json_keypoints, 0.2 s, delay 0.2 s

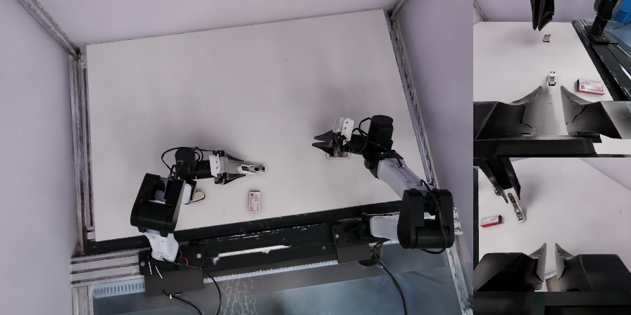R 299 -199 91, 40 87 -28, 91 -42 -2, 17. L 253 54 57, -2 -100 -9, -100 2 2, 37. Camera 61 96 1163, 20 -3 -98, -14 -99 0
{"right": {"points": [251.2, -303.0, 124.8, 282.5, -190.6, 91.1, 316.4, -206.5, 90.4]}, "left": {"points": [255.8, 173.7, 68.2, 224.9, 54.8, 57.7, 282.0, 53.7, 56.7]}}

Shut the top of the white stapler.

{"right": {"points": [251.9, -301.9, 129.4, 281.2, -188.4, 97.9, 314.4, -202.9, 97.2]}, "left": {"points": [255.5, 173.4, 68.3, 224.2, 54.5, 57.8, 282.0, 53.4, 56.7]}}
